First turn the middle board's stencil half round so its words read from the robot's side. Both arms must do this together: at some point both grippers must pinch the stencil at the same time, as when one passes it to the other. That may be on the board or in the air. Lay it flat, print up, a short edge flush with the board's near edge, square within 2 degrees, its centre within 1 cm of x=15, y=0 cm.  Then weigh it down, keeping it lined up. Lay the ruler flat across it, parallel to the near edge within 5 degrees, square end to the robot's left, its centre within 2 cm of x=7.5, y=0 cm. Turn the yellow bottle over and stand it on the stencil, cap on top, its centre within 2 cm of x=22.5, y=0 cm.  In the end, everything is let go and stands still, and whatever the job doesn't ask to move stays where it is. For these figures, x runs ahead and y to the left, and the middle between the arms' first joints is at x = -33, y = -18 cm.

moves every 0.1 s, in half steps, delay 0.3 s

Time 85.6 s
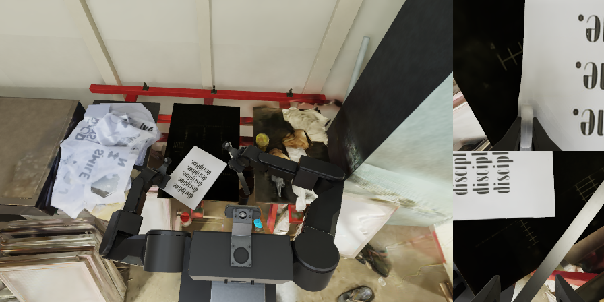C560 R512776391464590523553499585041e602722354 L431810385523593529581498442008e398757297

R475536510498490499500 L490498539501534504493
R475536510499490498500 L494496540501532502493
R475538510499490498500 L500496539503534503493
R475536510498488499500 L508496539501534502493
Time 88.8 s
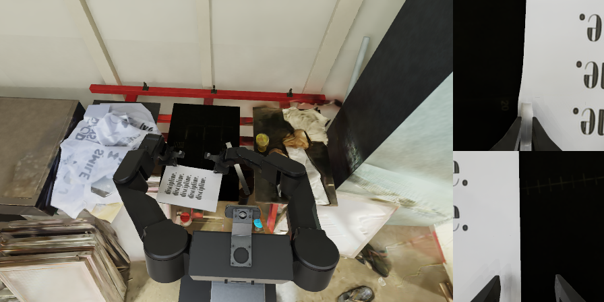C560 R492809400457590507515500599041e570730360 L441810404537593495486501401008e413725348

hold
hold
R499502496
R498502491
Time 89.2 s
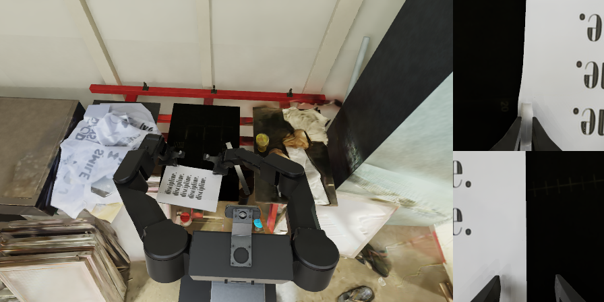C560 R491810398457590506515500599041e570731360 L441810404537593495486501401008e413725348

R497500489
R498498491
R498496493501498502460
R499498496502500501460
R498498493499498502473
R498496493499498502492
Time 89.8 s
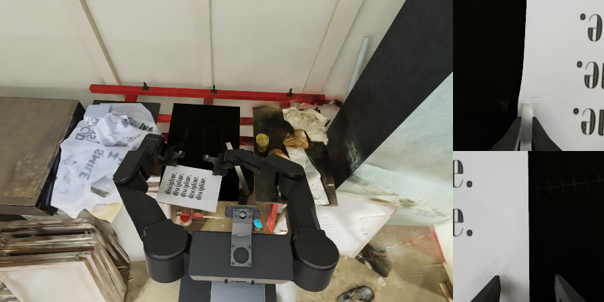C560 R490810398457590507515500599026e570731360 L441810404537593495486501401008e413725348

R502498501500500500492
R502498499500500500492
hold
hold
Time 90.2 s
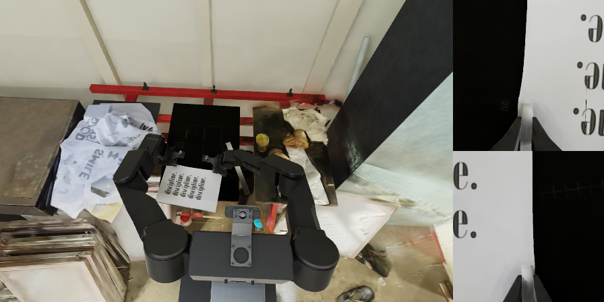C560 R490810397457590506514500599008e570731360 L441810404537593495486501401008e413725348

hold
hold
hold
L500500500500500500528
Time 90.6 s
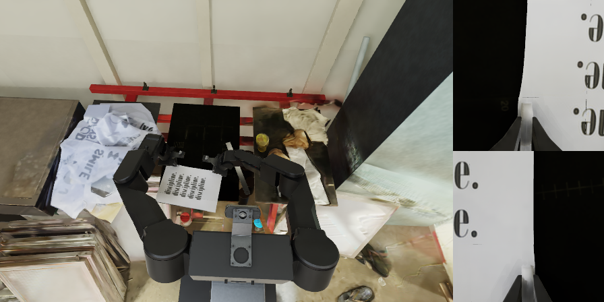C560 R490810397457590506514500599008e570731360 L441810404537593495486501401008e413725348

L500500500500500500528
L500500500500500500522
hold
hold
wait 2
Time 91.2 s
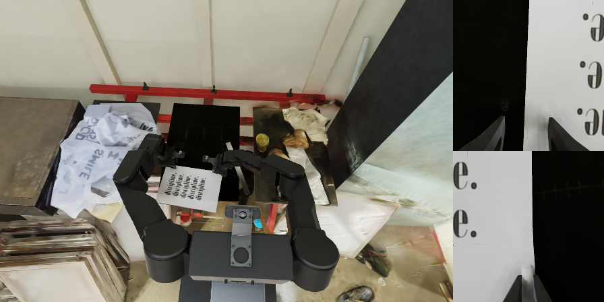C560 R490810397457590506514500599008e570731360 L441810404537593495486501401035e413725348

L501470498500496500500
L501440496500494500500
L502418501505494495500
L484448500505494497500
R517496490500512500492 L489458489505482495507e454508457
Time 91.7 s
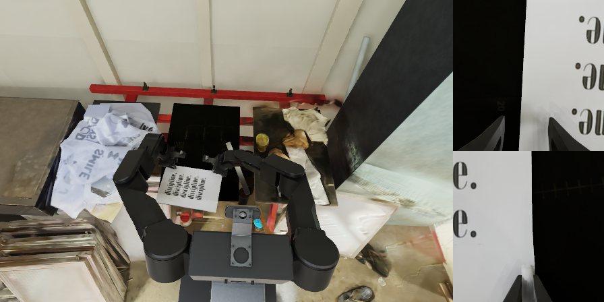C560 R490810397457590506514500599008e570731359 L444805404537593494488499401035e411724347

R534494480500526500492 L495460472501468496507e443522435
R535498462497528505492 L482460468504464499510
R520502456495524505492 L481466462503462497507
R502496455497522505492 L491466456502468499509
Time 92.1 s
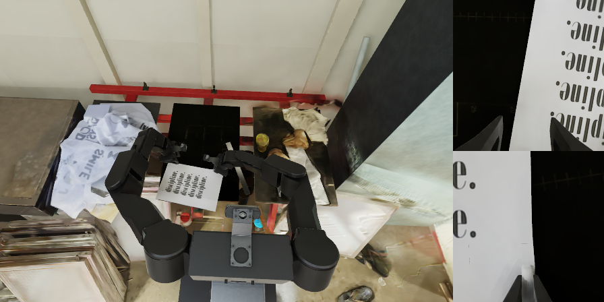C560 R495809398460591513525497597008e575733358 L447792404540591503501502400041e404725340

R502494461498524506492 L503460457505470497506
R506498460497524505492 L504458460505468497509
R512502464497526503492 L507456456503468495506
R506500469499526502492 L507454458505470495509
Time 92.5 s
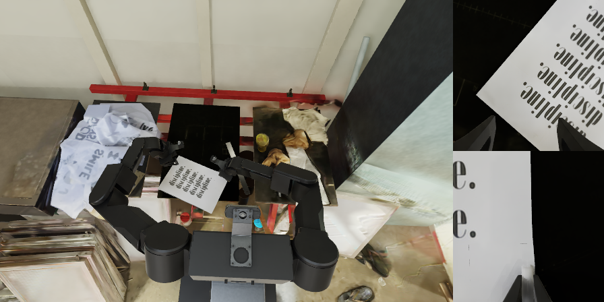C560 R499809392462590521545498589008e585738354 L446785399541590517532503405052e393726327

R502498468499524502492e512542470 L509452457505470495507
R499498467501524504492e506544469 L507452458505468495509
R499500465498528506492 L509452457505470495506
R499500467499526502492 L511452457505470497509
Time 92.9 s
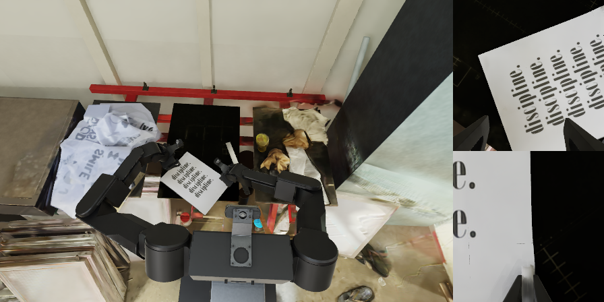C560 R503810388467591527561498579008e588743350 L448777395540587528554503416062e387725317

R495496472501526502492 L513450458505468497507
R489496470499524504492 L515450459505470495509
R484498467499524504492 L513452458505470495506
R477496469499526504492 L513452460505468495509
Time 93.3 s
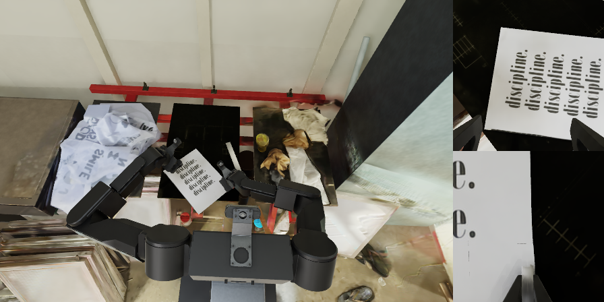C560 R507810383475590535579498561008e589751344 L449767389532585543578503437074e383724309

R471496469499522504492 L512452462505472495506
R475496479501512504492 L514468471505486497500
R476498481501514502492e471524486 L508486484e502510494
R483500479499524502492 L502500492
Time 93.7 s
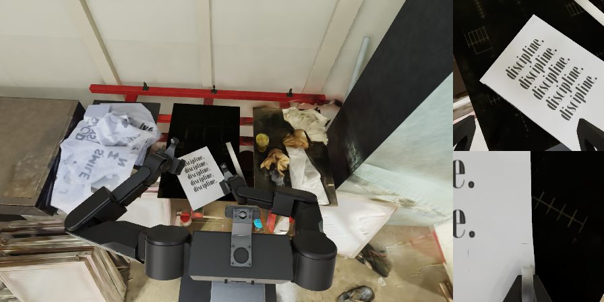C560 R507810379482590539589498545008e586756342 L451760384524583551590500457083e382724307

R470502471497526505492
R471500476499526502492
R474500483500524500492
R474504483500522500492
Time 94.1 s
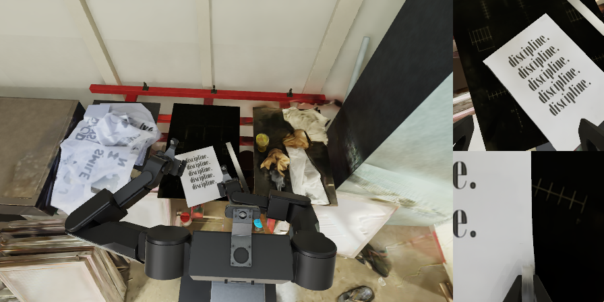C560 R505810375489590542596499527008e580760340 L452757381523582553592500460084e382725306

R481508487500514500492
R483510487498512499492e467520483
R486508490501518498492e461520481
R479510486498520499492
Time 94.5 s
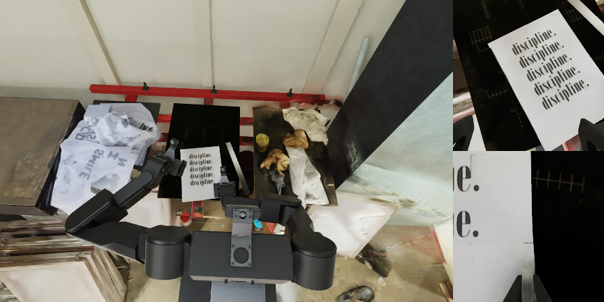C560 R502808373494590544599501512008e571762338 L452757381522582553592501460084e382725306

R478504490498518499492
R486500498500510500492
R491502502
R495502503
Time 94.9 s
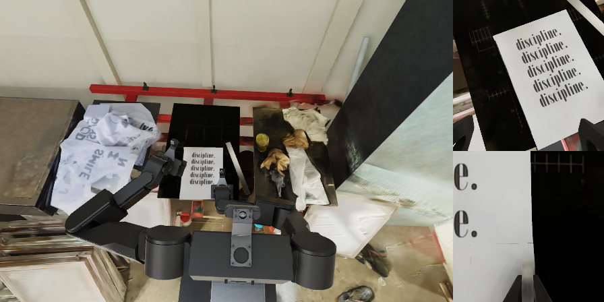C560 R500809371501590543600500498008e566765337 L452757381522582553592501460084e382725306

R495502503
R496502501
R496502501
R494500500
R494500498
